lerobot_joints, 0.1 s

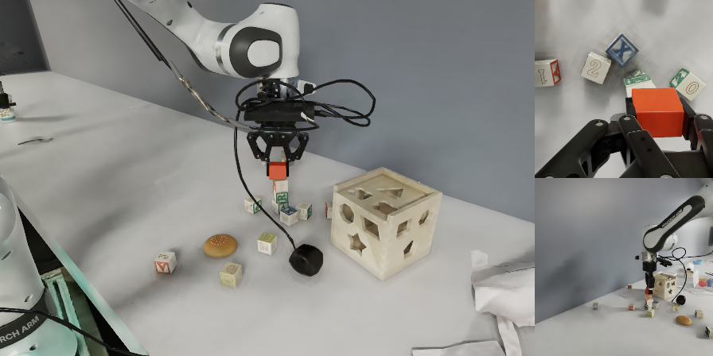R joints 9 5 -8 -123 0 127 -47, 547 10 112, -3 -1 -100, -75 66 2, 40. Camera 98 -565 467, 52 72 -46, 80 -60 -3
{"j1.pos": 9.5, "j2.pos": 5.4, "j3.pos": -8.3, "j4.pos": -122.6, "j5.pos": -0.3, "j6.pos": 127.4, "j7.pos": -46.5, "grip.pos": 46}

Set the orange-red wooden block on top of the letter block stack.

{"j1.pos": 9.3, "j2.pos": 5.8, "j3.pos": -8.4, "j4.pos": -123.3, "j5.pos": -0.1, "j6.pos": 129.8, "j7.pos": -46.5, "grip.pos": 0}
